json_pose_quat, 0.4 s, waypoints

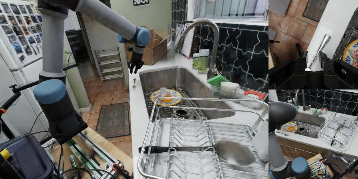R 553 45 336, -12 34 -93, 91 -34 -24, 25. Camera -121 -622 692, 62 63 -47, 66 -74 -13
{"arm": {"position": [0.553, 0.045, 0.336], "rotation": [0.178, -0.818, -0.546, -0.047], "gripper": 0.025}}

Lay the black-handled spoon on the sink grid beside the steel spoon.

{"arm": {"position": [0.543, -0.103, 0.366], "rotation": [0.076, -0.728, -0.679, -0.063], "gripper": 0.026}}
